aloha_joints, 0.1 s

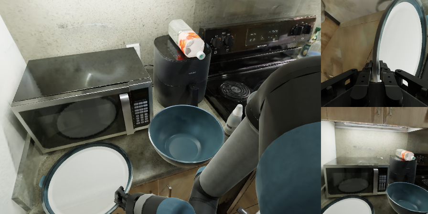R joints -147 -58 136 -213 -98 -79, 404 382 46, 66 26 -70, 67 22 71, 12. Camera 124 418 683, 61 -42 -67, -57 -82 0
[-2.560, -1.013, 2.378, -3.720, -1.715, -1.379, 0.14]

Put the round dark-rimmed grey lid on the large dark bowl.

[-2.566, -1.077, 2.406, -3.682, -1.701, -1.373, 0.00]
